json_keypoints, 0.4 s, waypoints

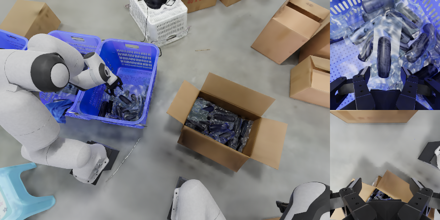R 154 -600 487, 0 -2 -100, -47 88 -2, 85. L 438 379 170, -10 -27 -96, -96 29 2, 55. Camera 115 -107 1134, 31 12 -94, 36 -93 0
{"right": {"points": [154.6, -597.5, 606.7, 179.2, -646.2, 487.6, 129.6, -553.7, 485.8]}, "left": {"points": [449.9, 410.9, 285.4, 402.0, 390.0, 171.0, 473.9, 368.1, 169.6]}}

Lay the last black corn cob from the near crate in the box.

{"right": {"points": [154.4, -597.8, 606.7, 179.1, -646.3, 487.6, 129.7, -553.8, 485.8]}, "left": {"points": [441.2, 375.3, 188.0, 393.8, 354.2, 73.5, 465.7, 332.2, 72.5]}}
